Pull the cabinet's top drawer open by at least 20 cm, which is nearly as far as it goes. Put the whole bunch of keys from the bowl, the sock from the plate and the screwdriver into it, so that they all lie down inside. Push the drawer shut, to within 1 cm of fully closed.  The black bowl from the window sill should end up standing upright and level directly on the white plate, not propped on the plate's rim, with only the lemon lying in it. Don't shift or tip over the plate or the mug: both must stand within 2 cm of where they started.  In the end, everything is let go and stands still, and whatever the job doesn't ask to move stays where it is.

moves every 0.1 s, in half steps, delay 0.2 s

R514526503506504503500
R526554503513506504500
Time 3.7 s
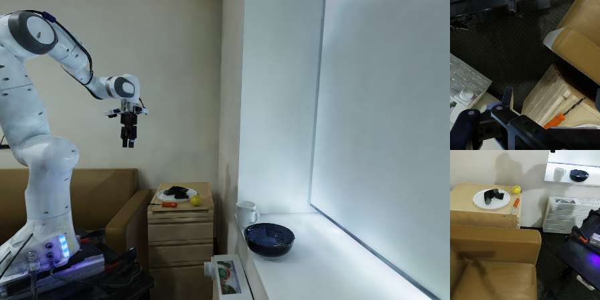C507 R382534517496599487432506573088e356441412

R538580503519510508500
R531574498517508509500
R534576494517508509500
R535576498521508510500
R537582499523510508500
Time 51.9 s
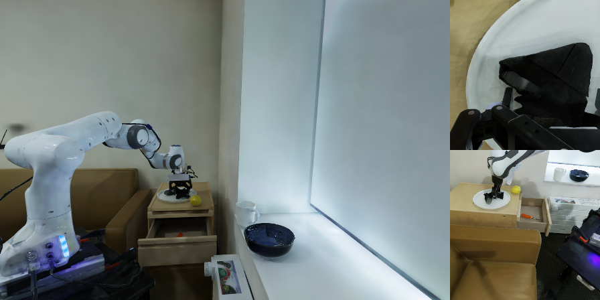C507 R428624612505598518400505498088e390515494

hold
R500496498
R498496498
hold
hold
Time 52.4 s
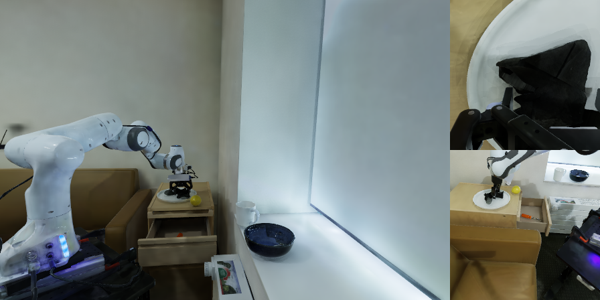C507 R428624612505598518400505498088e391517494

hold
hold
hold
hold
hold
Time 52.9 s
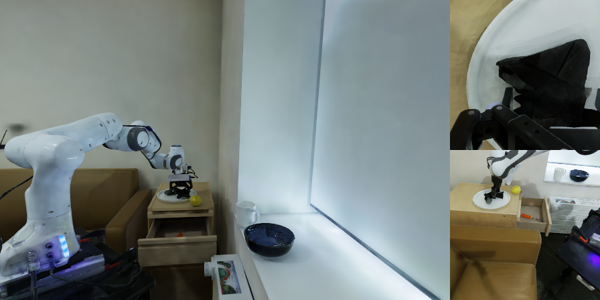C507 R428624612505598518400505498088e391517494

hold
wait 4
R499498496498500500460
R499498496498500500460
R498500498498500500460
R498502498500500500460
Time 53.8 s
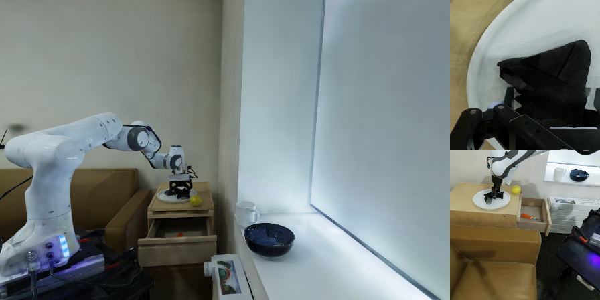C507 R428623612505598518400505498072e391516494

R498504498500500500460
R498506498500500500460
R500506500500500498460
R500506500500500498460
R502502502500500498460
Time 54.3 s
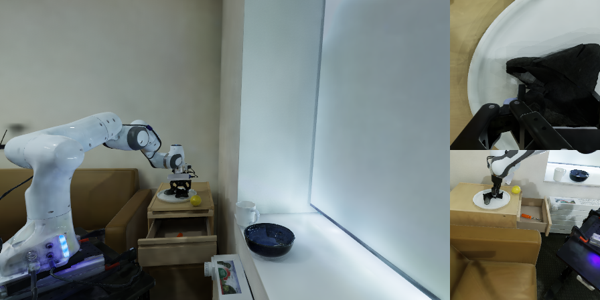C507 R428624612505598517400505498060e391516494

R502502502500500498460
R504502503502500498460
R504502503502500498460
R504502503
hold
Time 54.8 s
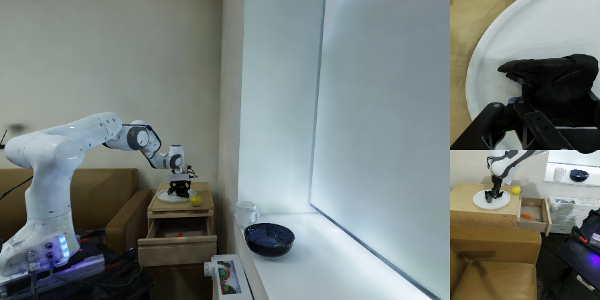C507 R428624612505598517400505498056e390516494

hold
hold
hold
hold
hold
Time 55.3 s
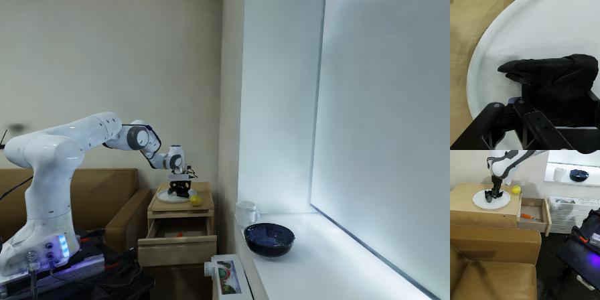C507 R428624612506598518400506498056e390515494

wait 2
R500480498
R501460496
R499426492
R500394490
R499366486
R498352477
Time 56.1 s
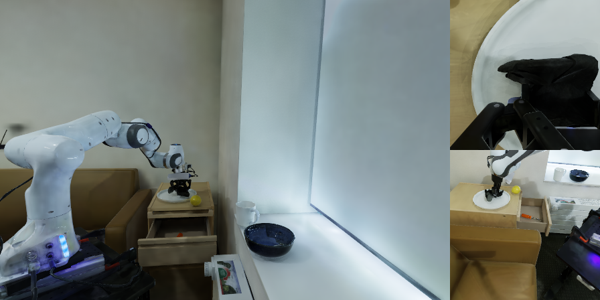C507 R429616612506598519400507498056e390508493

R498356455
R498364433493500503490
R500394409493496503490
R501420394493492503490
R499444396495488503490
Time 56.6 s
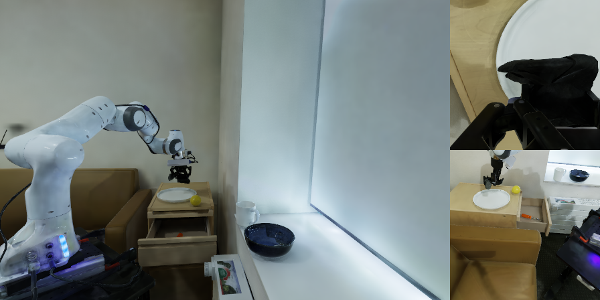C507 R430595608507598520400507500056e390492488

R498464398498486502490
R496476398500486502490
R493480407502486502490
R494480408502486502490
R494478408502484502490
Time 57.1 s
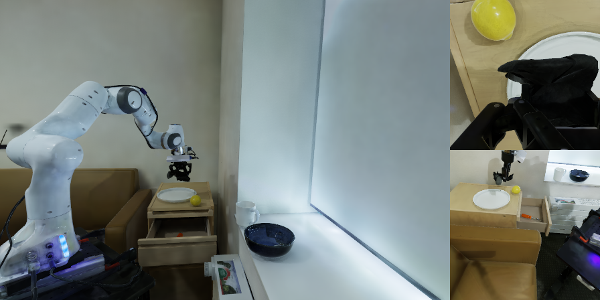C507 R433592587506598517400507496056e391474478

R495478416504486503490
R497476416504486503490
R499476416504486503490
R498476424504486503490
R498476422506486503490
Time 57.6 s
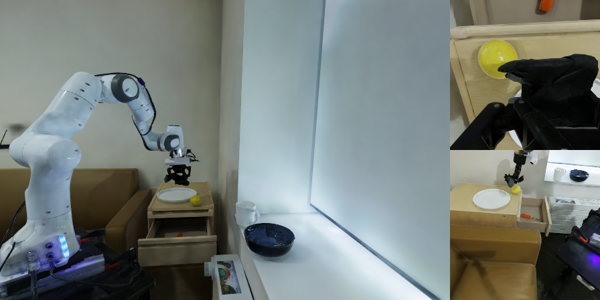C507 R435592571505599516401506491056e391465470

R500476423506486501490
R499474429506488501490
R501478427506488503490
R501480427508486503490
R504482436508486503490
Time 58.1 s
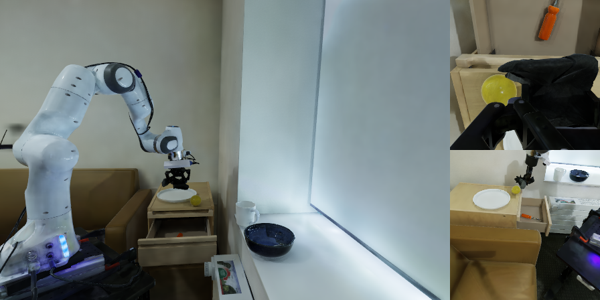C507 R436593554504599515401506486056e392459461

R505498440506488501490
R506512444506488501490
R504518456506488501490
R505536472508490501490
R506550487508492499490
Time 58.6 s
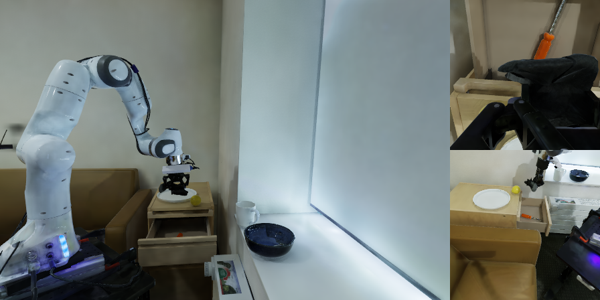C507 R437599536502599515402505481056e393456455

R508554501508494499490
R507570516506494501490
R509576528506494501490
R511574539506494501490
R514554543506496501490
